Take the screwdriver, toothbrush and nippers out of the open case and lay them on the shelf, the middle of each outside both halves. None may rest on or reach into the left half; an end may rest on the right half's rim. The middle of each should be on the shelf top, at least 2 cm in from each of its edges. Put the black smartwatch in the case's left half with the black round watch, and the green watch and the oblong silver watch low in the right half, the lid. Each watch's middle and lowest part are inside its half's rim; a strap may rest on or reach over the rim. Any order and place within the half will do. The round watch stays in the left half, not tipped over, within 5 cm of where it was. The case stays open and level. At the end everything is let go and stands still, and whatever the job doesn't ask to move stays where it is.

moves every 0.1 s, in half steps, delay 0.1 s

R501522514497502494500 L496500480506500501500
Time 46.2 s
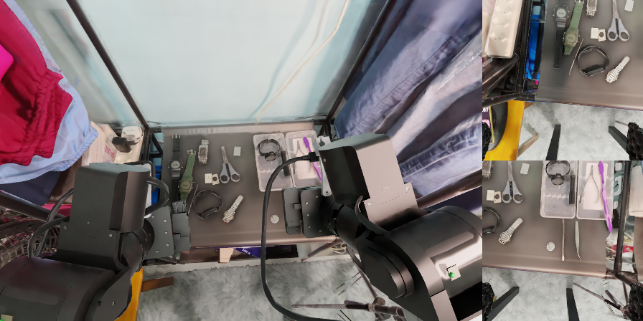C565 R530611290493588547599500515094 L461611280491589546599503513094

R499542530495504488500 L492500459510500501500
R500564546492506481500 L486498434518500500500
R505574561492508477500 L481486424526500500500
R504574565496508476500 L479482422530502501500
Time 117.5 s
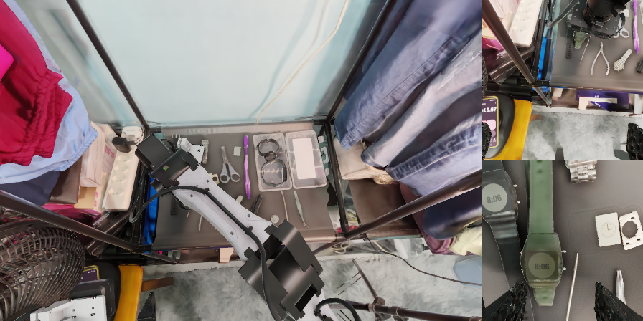C565 R464673317495595529599508490049 L455611250491573568599500513094

R485480507504498504500
R485480507506498505500
R487482507
R492488503
R494490503
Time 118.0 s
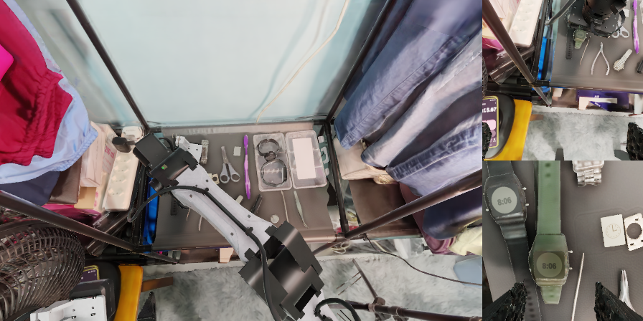C565 R463672317493595530599510490049 L455611250491573568599500513094

R498494504
R502498502
hold
hold
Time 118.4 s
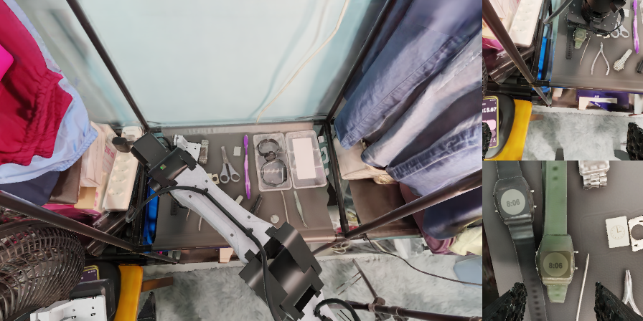C565 R462671317492595531599511490049 L455611250491573568599500513094

R504502500
R504502500
R504502500
R504502498
R504502498
R504502500
R495516506498500496500
R487530511
R485530511
R487534509496498496500
R489528507
R485522509498498498500
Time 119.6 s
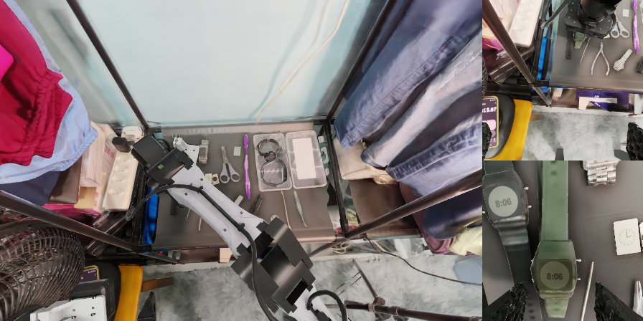C565 R461676318495596529599508490049 L455611250491573568599500513094

R489516507
R489516507
R494514501498498498500
R494516501
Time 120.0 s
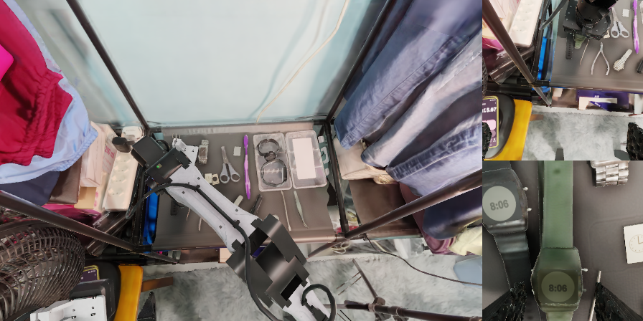C565 R460679319496596528599507490049 L455611250491573568599500513094

R494518501
R494518501498498498500
R494518503
R494516503
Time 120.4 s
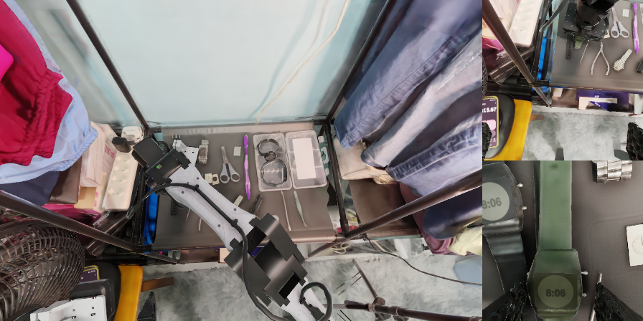C565 R460681319497596527599506490049 L455611250491573568599500513094

R492510503
R492504503
R492504503
R492504503
R492504503
R492504503
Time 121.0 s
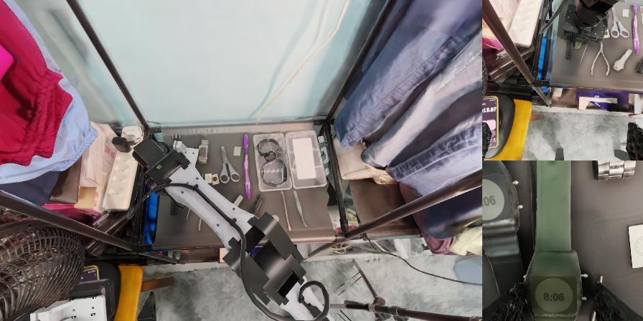C565 R460682319498596527599505490049 L455611250491573568599500513094

R494504501
R498504500
R500504500
R500504500
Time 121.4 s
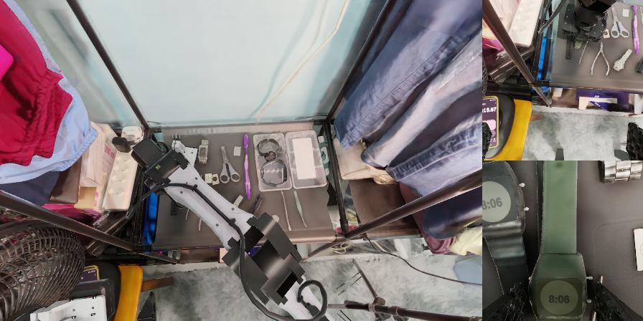C565 R460682319497596527599505491049 L455611250491573568599500513094

R500504498
R500504498
R502504498
R502504498
R502504498
R502504498
R502504498
R502504498498500498477
R502504498498500498477
